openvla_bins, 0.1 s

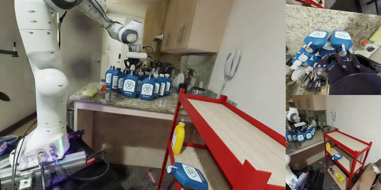R -81 -175 1061, -13 81 58, -99 -5 -15, 37. Camera 342, 15 -95 -27

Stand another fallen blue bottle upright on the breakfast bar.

128 129 129 129 128 128 0
